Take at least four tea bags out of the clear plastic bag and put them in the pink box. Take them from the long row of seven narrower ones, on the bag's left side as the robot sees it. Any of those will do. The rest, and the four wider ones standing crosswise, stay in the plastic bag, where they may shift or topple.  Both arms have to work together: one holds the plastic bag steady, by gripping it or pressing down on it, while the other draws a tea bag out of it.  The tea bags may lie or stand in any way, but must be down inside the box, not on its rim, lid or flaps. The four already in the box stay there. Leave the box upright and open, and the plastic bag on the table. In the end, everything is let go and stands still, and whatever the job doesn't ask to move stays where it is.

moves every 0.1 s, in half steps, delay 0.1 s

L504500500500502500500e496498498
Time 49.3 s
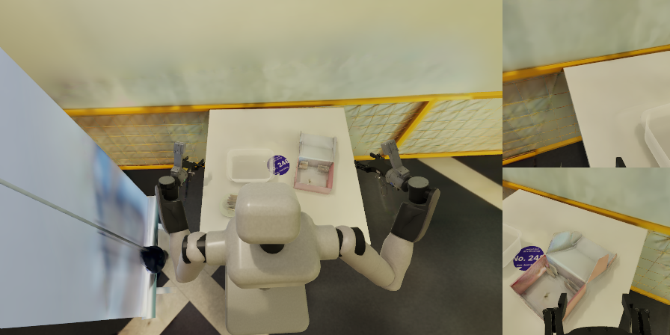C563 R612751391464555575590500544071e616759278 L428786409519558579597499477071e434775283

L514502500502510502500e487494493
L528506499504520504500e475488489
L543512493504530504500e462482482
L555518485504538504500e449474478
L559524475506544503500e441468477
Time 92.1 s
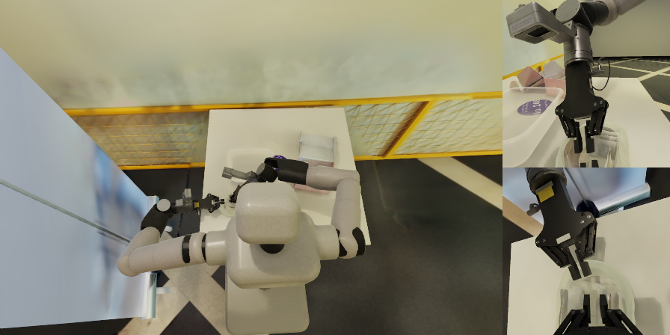C563 R470808366438577484513529595011e587740358 L464807363597517519520500402007e396746288

R497504490520500498500 L498506496
R497508494528500497500 L498506496
R497504488518498498500 L500506496
R499504488518498496500 L500506496
R498506498528500495500 L500506496
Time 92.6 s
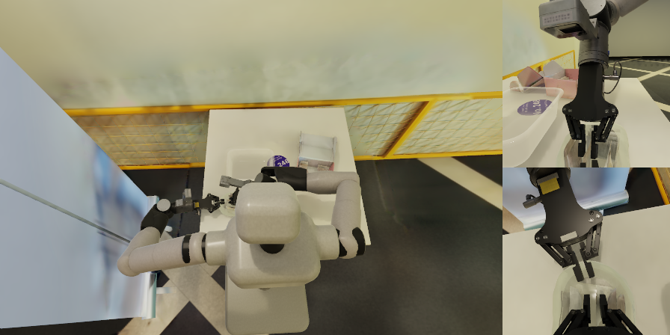C563 R469809365440580500514510599011e587741357 L464807363597517519520500402007e396746288

R495504489516498498500 L498506496
R497502488 L498506496
L500506496
L500506496
L500506496
L500506496
L498506496
L498506496
R498498500500500500489 L500506496
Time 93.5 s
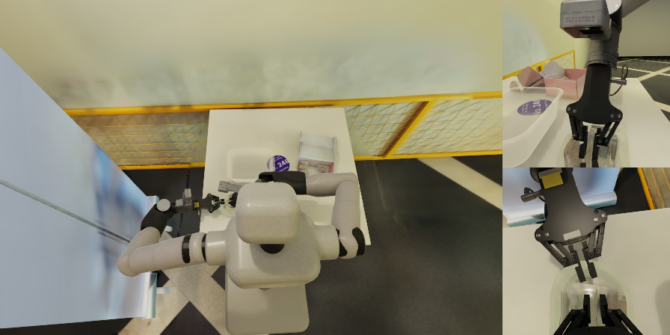C563 R469810364442581508514500599011e587742356 L464807363597517519520500402007e396746288

R498498500502500500489 L500506496
R502474500 L500506496
R504450500 L498506496
R504418504 L498506496
R506400503 L500506496
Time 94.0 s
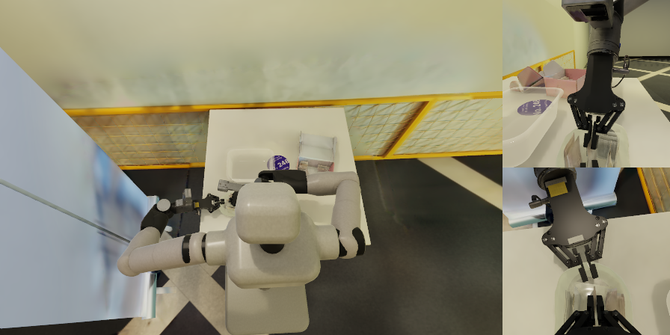C563 R470802364442581507513500599003e589740357 L464807363597517519520500402007e396746288

R534396516502516502498 L500506496
R564402529502532502498e557470491 L500506496
R584420530500536502498e573460485 L498506496
R593426539504536502498 L498506496
R597430539504538500498 L500506496
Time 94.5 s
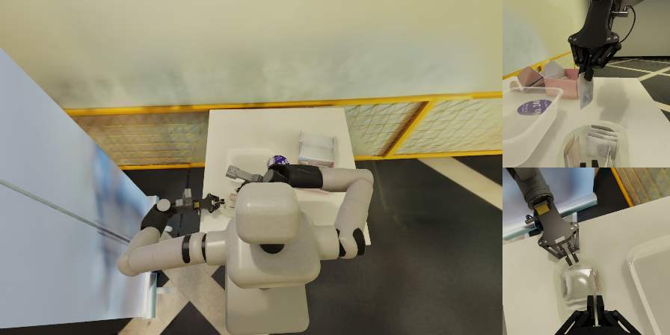C563 R483781368445581519534501594003e598734355 L464807363597517519520500402007e396746288

R597432537502538500498e573444471 L500506496
R557456523502522502498e546456484 L498506496
R522482516506508499498 L498506496
L500506496
L500506496
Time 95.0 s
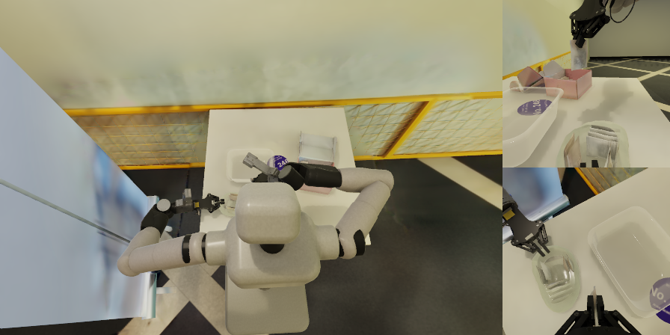C563 R498771374450581531553499585003e610726351 L464807363597517519520500402007e396746288

L498506496
L498506496
L500506496
L500506496
R509504507498502500498e507500493 L498506496
R533514526496512502498e528498479 L498506496
R573528554494528503498e553496453 L500506496
R611542571492540503498e570492431 L500506496
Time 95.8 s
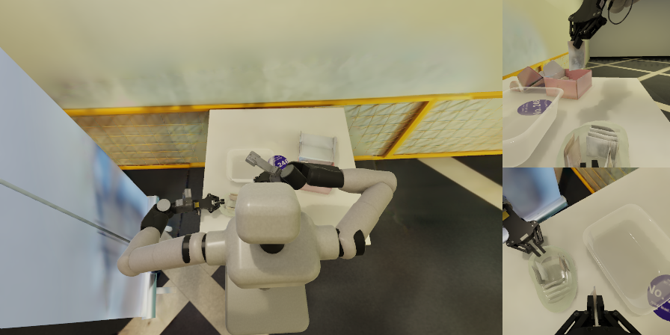C563 R504773379451580534560502580003e616725345 L464807363597517519520500402007e396746288

R644552580492546501498e580484412 L498506496
R672556576494550499498e580476396 L498506496
R691552568498550498498e575466386 L500506496
R699546551500546496498e565458382 L500506496
R697538533501542494498e549452387 L498506496
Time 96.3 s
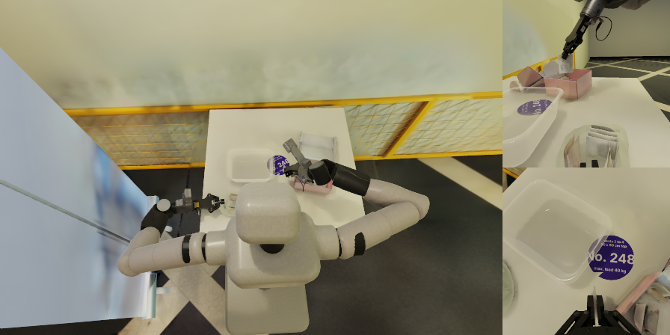C563 R544784397467581549586505551003e632719323 L464807363597517519520500402007e396746288

R675526518503536492498e533454403 L498506496
R640518506503526492498e519462425 L500506496
R587510500501516494498e511476454 L500506496
R540506497500508496498e504490481 L498506496
R510502499 L498506496
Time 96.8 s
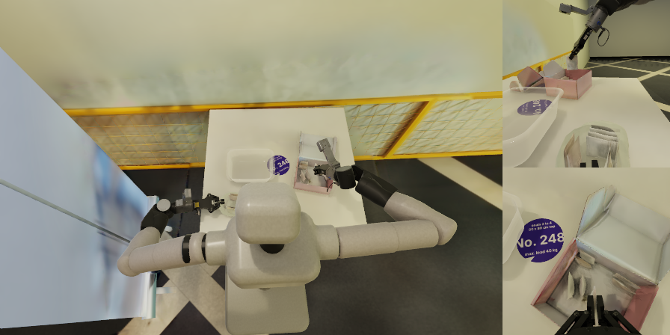C563 R573787399481581556594500533003e639712307 L464807363597517519520500402007e396746288

L500506496
L500506496
L498506496
L498506496
L500506496
L500506496
L498506496
R502528504e499506508 L498506496
R503588508e493524527 L500506496
R502640498e489542540 L500506496
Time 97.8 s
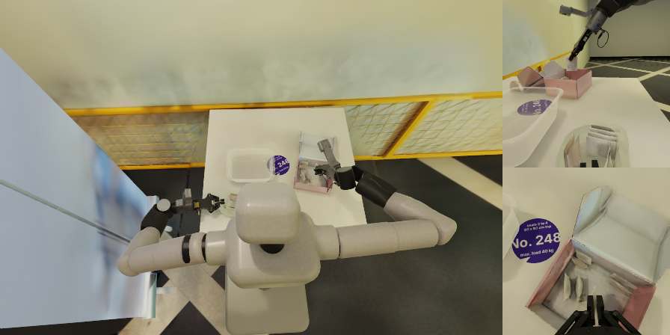C563 R573791401481580557595499533003e638712307 L464807363597517519520500402007e396746288

R498628482e490540531 L498506496
R498568480494498501498e494520515 L498506496
R499520492 L500506496
L500506496
L498506496
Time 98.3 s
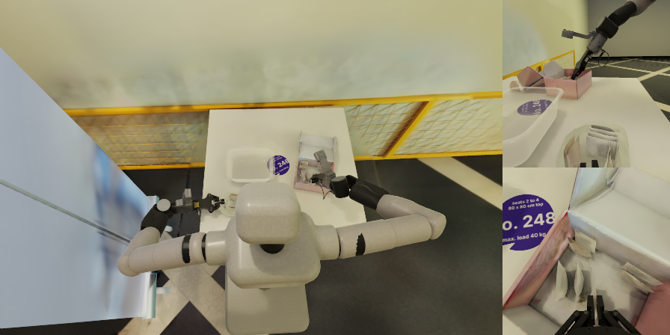C563 R573809399481581555594500533003e637718312 L464807363597517519520500402007e396746288

L498506496
L500506496
L500506496
L498506496
L498506496
R500500500500500500514 L500506496
R500498500500500500509 L500506496
R500470500500500500506 L498506496
R500440500 L498506496
